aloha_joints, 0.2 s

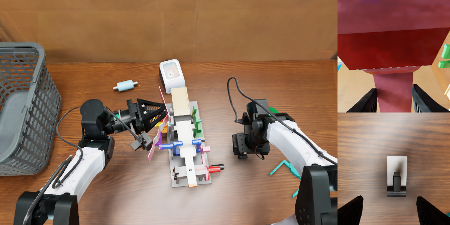R joints 2 97 60 -50 -3 2, 304 -230 61, 7 4 -100, -1 -100 -4, 63. L joints -5 88 45 44 69 90, 346 57 283, 27 -96 1, 1 -1 -100, 39. Camera 20 36 866, 48 0 -88, -2 -100 -1
[-0.084, 1.532, 0.777, 0.762, 1.204, 1.567, 0.40, 0.041, 1.699, 1.053, -0.877, -0.048, 0.038, 0.65]

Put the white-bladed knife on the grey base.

[-0.084, 1.532, 0.777, 0.762, 1.204, 1.567, 0.00, 0.048, 1.542, 1.038, -0.885, -0.241, 0.150, 0.66]
